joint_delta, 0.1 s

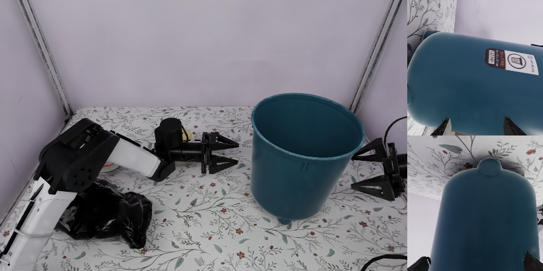R joints -22 91 59 -59 -58 82, 297 -363 142, 32 79 -52, -94 32 -11, 94. L joints -37 141 86 54 55 -102, 381 -65 121, -5 -100 0, 21 -1 98, 52. Camera -172 4 651, 77 2 -64, 1 -100 -1

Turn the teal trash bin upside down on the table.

R508525480477453502501 L493514520510523461499
